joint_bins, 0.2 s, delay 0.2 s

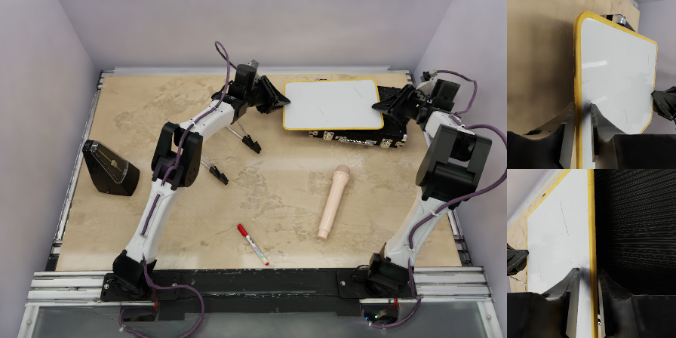R joints -23 117 80 -3 -43 28, 505 -380 107, 77 42 -49, -12 -66 -74, 19. L joints -28 150 125 -4 22 -60, 560 -90 75, 54 -70 -46, 3 -53 85, 16. Camera -172 12 959, 48 0 -88, -1 -100 0

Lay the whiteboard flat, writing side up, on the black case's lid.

127 134 136 123 126 125 37 127 130 130 127 125 127 0
